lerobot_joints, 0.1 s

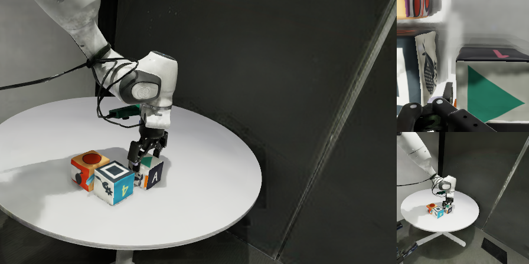R joints 14 48 -19 -96 22 139 74, 666 -37 58, -2 1 -100, 100 1 -2, 84. Camera 97 -468 534, 82 40 -42, 51 -83 20
{"j1.pos": 14.0, "j2.pos": 47.6, "j3.pos": -19.4, "j4.pos": -96.3, "j5.pos": 22.2, "j6.pos": 139.0, "j7.pos": 74.0, "grip.pos": 100}

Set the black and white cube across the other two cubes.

{"j1.pos": 14.6, "j2.pos": 47.4, "j3.pos": -19.7, "j4.pos": -97.1, "j5.pos": 22.0, "j6.pos": 140.7, "j7.pos": 74.5, "grip.pos": 100}
